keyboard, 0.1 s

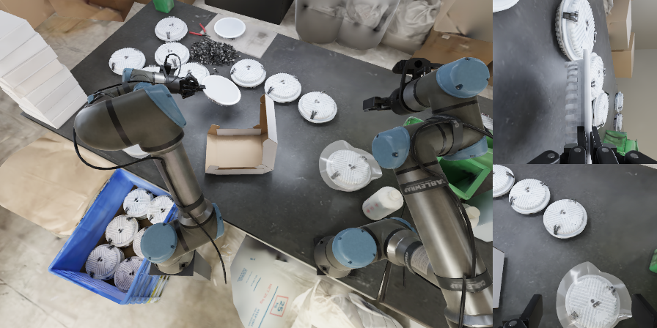R 425 620 518, 2 87 49, 100 -1 -3, 88. L -180 871 837, 86 43 29, 40 -90 14, 7. Camera 1041, 2 89 46, 100 -2 0

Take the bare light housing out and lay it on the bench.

L> f19 s2 x7
